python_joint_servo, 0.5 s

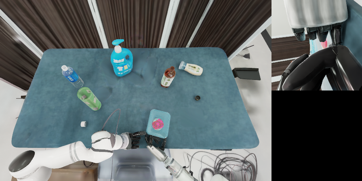R joints 28 -123 -30 -44 -85 90 -109, 320 -158 14, 80 -22 -56, 24 97 -4, 75, tips -35 81 134, -46 144 143, -53 91 109, -55 90 77, -78 87 74. L joints -62 -113 -56 -82 -59 66 13, 317 -83 52, 49 -85 -17, -1 19 -98, 30, tips 9 95 120, 29 122 143, 25 93 80, 41 90 71, 60 84 65. Camera 257 -35 766, 40 -1 -91, -3 -100 0
right.servo_j([0.489, -2.142, -0.531, -0.771, -1.483, 1.568, -1.897])
right.gripper.move(0.075)
right.move_thumb(-0.035, 0.081, 0.134)
right.move_index(-0.046, 0.144, 0.143)
right.move_middle(-0.053, 0.091, 0.109)
right.move_ring(-0.055, 0.090, 0.077)
right.move_little(-0.078, 0.087, 0.074)
left.servo_j([-1.086, -1.967, -0.979, -1.431, -1.028, 1.157, 0.225])
left.gripper.move(0.030)
left.move_thumb(0.009, 0.095, 0.120)
left.move_index(0.029, 0.122, 0.143)
left.move_middle(0.025, 0.093, 0.080)
left.move_ring(0.041, 0.090, 0.071)
left.move_little(0.060, 0.084, 0.065)

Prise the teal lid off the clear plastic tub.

right.gripper.move(0.052)
left.servo_j([-1.212, -1.942, -0.995, -1.348, -1.118, 1.146, 0.225])
left.gripper.move(0.029)
